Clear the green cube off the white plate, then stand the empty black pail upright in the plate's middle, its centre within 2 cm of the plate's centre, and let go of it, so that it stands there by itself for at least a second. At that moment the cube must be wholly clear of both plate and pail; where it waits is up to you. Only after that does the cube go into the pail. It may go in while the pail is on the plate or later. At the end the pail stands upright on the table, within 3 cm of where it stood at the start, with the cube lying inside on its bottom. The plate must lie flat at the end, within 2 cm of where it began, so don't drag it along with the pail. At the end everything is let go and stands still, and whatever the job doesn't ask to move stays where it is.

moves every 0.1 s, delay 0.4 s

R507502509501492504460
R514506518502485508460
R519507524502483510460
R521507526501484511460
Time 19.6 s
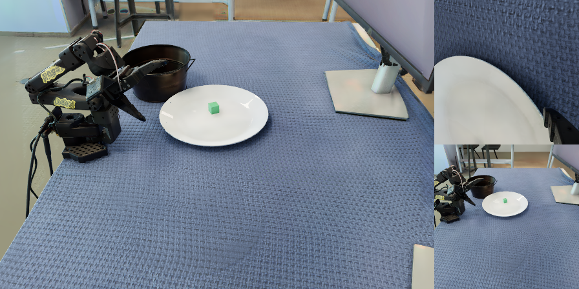C538 R464595389553584490416554504115

R522507527500486512468
R522508527499488512481
R517507521499491509494
R517507520499494509500
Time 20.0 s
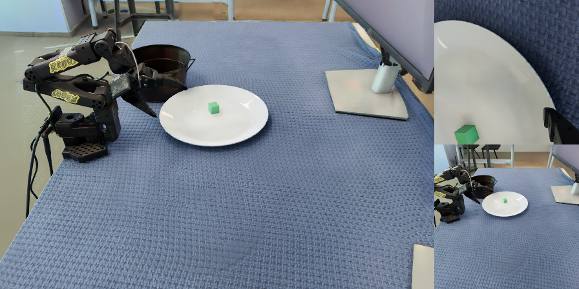C538 R470597396545589501411545488068

R521507525498494510500
R521508526497494510500
R513506516498496507500
R510505513498498506500
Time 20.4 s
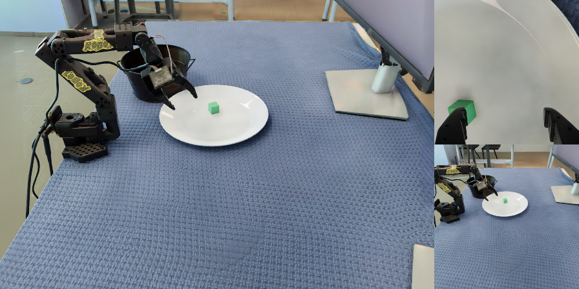C538 R478600406530595506409531473043

R511505514498498506500
R510506513498498506500
R508505510498499505500
R506504509498500504500
